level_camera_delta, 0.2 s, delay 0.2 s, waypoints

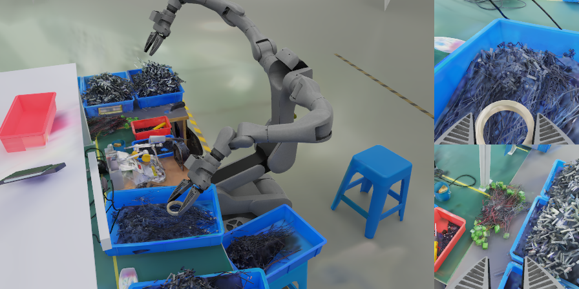R -369 750 1989, -51 80 -33, -67 -13 73, 38. L -158 1026 1080, -62 65 -44, -56 2 83, 69. Camera 1112, 0 56 83, 100 0 0

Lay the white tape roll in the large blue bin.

R500500500500500500501 L501525481500497503493
